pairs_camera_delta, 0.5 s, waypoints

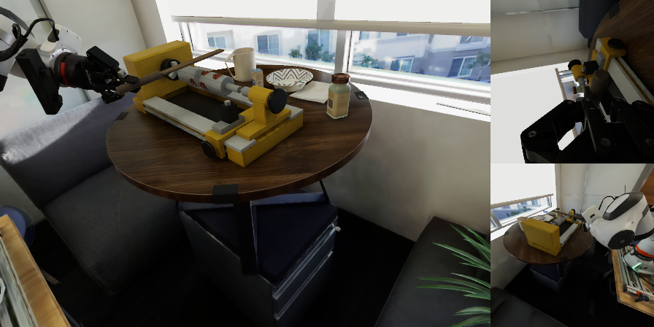R -252 -177 610, 96 25 -12, -8 67 74, 20. Camera 370, -11 -79 -60

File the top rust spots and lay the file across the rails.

position x=-42 y=+38 z=-51 rotation rx=+0.3 ry=-0.3 rz=+0.0 grip=-20
